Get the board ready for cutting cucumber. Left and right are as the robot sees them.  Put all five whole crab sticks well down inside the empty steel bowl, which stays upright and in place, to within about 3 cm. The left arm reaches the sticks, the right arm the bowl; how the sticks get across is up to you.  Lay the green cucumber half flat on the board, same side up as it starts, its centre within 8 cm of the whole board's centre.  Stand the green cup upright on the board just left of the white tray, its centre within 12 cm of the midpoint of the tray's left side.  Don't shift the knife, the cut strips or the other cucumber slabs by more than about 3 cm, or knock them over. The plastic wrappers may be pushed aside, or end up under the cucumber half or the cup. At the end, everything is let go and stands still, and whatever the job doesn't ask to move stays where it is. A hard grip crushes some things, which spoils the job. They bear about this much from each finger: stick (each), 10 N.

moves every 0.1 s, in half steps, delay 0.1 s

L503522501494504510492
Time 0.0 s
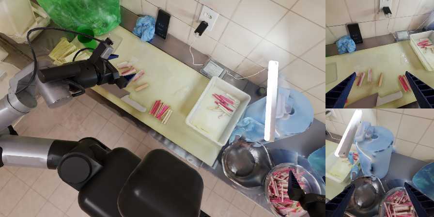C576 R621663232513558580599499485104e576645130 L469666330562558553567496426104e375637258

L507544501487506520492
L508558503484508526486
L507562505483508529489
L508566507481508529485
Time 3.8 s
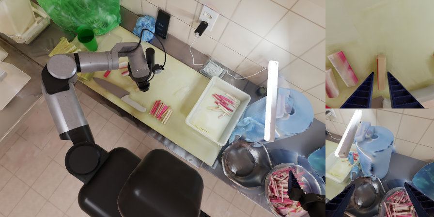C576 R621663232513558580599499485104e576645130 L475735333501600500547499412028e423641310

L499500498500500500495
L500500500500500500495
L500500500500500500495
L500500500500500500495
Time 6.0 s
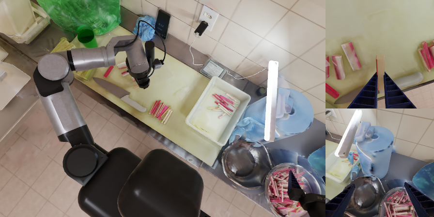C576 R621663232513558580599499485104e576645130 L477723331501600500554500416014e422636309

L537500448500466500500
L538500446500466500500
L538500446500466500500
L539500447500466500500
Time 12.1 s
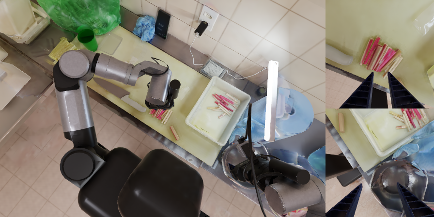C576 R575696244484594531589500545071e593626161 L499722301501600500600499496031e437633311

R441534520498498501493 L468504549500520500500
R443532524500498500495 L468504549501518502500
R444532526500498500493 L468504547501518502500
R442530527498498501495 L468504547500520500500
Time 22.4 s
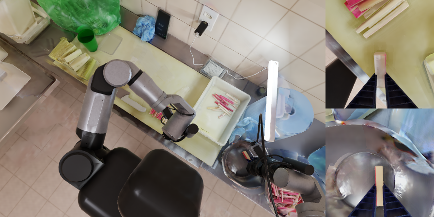C576 R606739244484594531589500546014e599634172 L519734271500600500589500545017e467637307

R502504499 L500504500
hold
hold
hold
R500502500500500500518 L501502502500500500515
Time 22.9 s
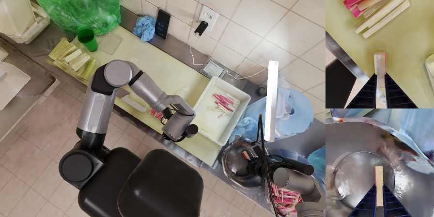C576 R606739243484594531589500546014e599634172 L519735271500600500589500545017e468637307

R500502500500500500518 L501500502502500499515
R500500500500500500510 L501500502502500499508
hold
hold
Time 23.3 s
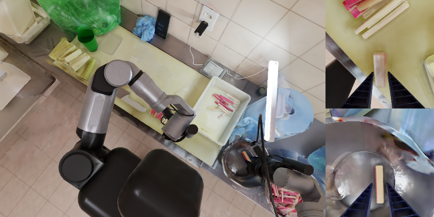C576 R606740243484594531589500546030e599634172 L519735271500600500589500545031e467637307

hold
R496480502 L499478498
R494460501 L499458498
R491442504 L499442507
R491436504 L493438512
R486434507 L481452529499512498500
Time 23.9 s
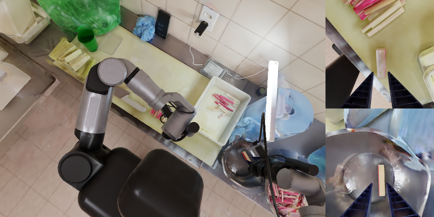C576 R605731243484594530589501545030e598632169 L518726271500600500589500545031e464633307

R480436505 L469470542499528498500
R465446506 L461490548500528500500
R452456506 L459500549500526500500
R441474507 L457504553500526500500
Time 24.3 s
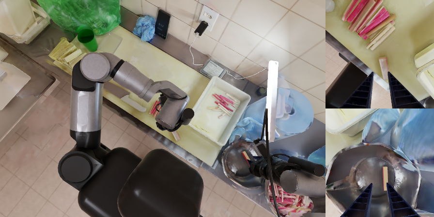C576 R599720244484594530590501545030e596630165 L512721280501600500596499527031e454631309

R436488507 L457504553501526502500
R432496507 L457504553501524502500
R432498507 L459504553500524500500
R432500507 L458504554500524500500
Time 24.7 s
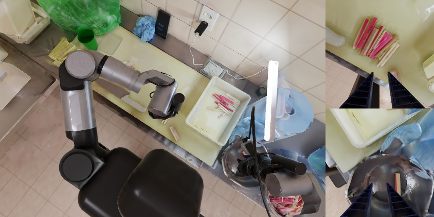C576 R587717245484594530590501544030e596629165 L503721291501600500600499506031e442632311

R432500507 L458504554500524500500
R432500507 L458504554501524502500
R432500507 L458504554501524502500
R434502510 L458504554500526500500
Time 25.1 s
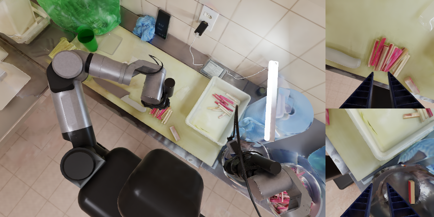C576 R573718246484594530590501544030e596628168 L494722302501600500599499485031e433633310

R434502515 L457504557500524500500
R436504518 L457504557501524502500
R436504520 L458504554501524502500
R438504524 L458504554500524500500
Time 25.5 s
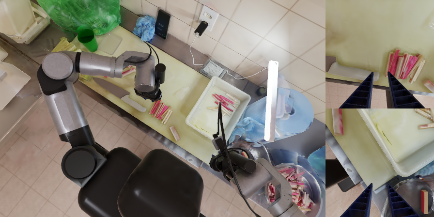C576 R560719249484594530590501544030e597626178 L486723313501600500593499464031e425634309

R439506530 L456502555500524500500
R443506533 L456502555500524500500
R443506533 L458504554500524500500
R444506536 L456504555501522502500
